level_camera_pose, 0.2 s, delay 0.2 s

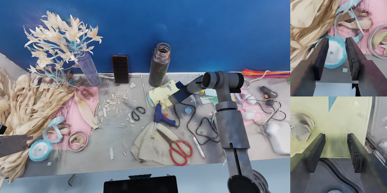R 215 596 306, 1 95 31, 82 -19 54, 28. L -394 484 59, -3 96 29, 100 1 9, 21. Camera 622, 5 90 44, 100 -6 0
R554649327501595531582481554028 L402621265497596529600501509021

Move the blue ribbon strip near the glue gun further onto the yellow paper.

R554645327501595532582481554028 L402621265497596529600501508020
